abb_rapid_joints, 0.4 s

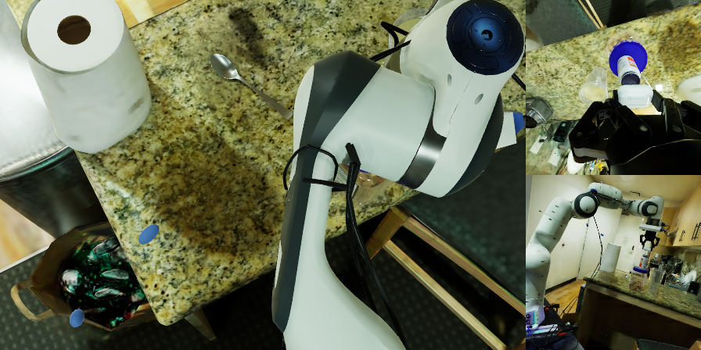R joints -15 17 -4 -69 9 98 -35, 666 -174 324, 25 7 -97, -28 96 0, 60. Camera 294 -11 1252, 27 0 -96, 2 -100 0
MoveAbsJ [-15.0,16.7,-3.7,-69.1,9.3,97.6,-35.3], vmax, fine, tool0;
g_MoveTo 59.8;

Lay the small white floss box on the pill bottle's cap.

MoveAbsJ [-14.9,16.3,-3.7,-69.7,9.0,97.7,-34.7], vmax, fine, tool0;
g_MoveTo 19.5;
